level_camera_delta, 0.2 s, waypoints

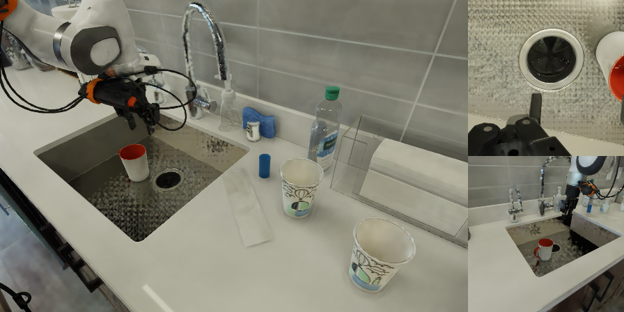R -285 420 676, -4 99 11, -93 -8 37, 60. Camera 498, -3 62 79, 100 5 0

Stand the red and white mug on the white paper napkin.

R483527528497505502495
